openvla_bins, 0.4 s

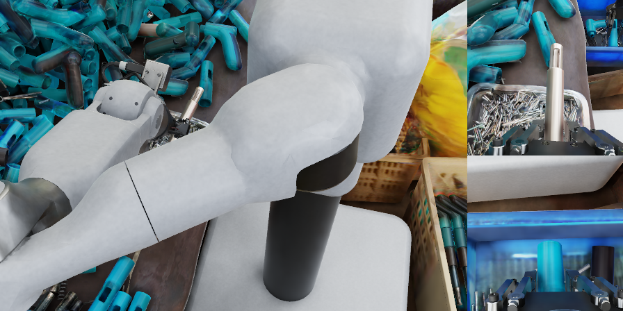R 226 -138 1564, -8 75 66, -95 -25 17, 30. L -105 -52 1147, 18 4 98, 95 27 -18, 21. Camera 992, 0 -57 -82

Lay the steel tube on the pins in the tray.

128 139 147 128 128 128 0 128 128 128 128 128 128 0
